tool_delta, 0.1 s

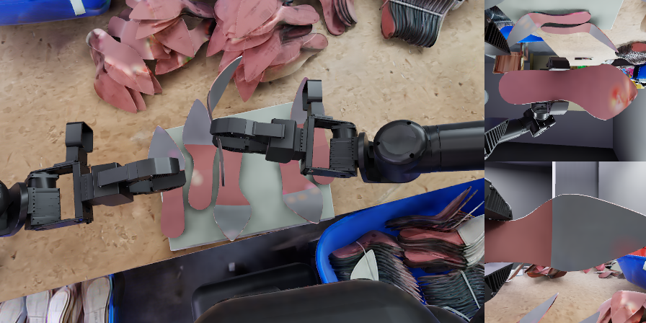R -48 524 213, -99 -1 13, -1 100 1, 50. L -105 521 140, 98 3 21, 3 -100 0, 71. Camera 760, 0 96 29, 100 0 0

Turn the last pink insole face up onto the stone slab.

R500503498496500499478 L504500490504502502501
